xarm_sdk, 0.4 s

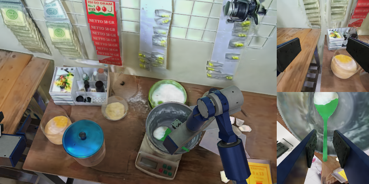R 384 -152 163, 7 6 -100, 70 -71 0, 28. L 384 402 221, 92 2 -38, 1 -100 -2, 86. Camera 62 -47 1013, 51 6 -86, 11 -99 0
right.set_servo_cartesian([383.6, -152.1, 163.2, 179.8, -5.5, 44.7])
right.set_gripper_position(281)
left.set_servo_cartesian([383.6, 402.1, 220.9, -177.5, -67.6, -1.7])
left.set_gripper_position(850)

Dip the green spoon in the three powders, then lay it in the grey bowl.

right.set_servo_cartesian([385.2, -148.8, 138.9, 179.9, -4.9, 44.9])
right.set_gripper_position(271)
left.set_servo_cartesian([383.6, 402.1, 220.9, -177.5, -67.5, -1.6])
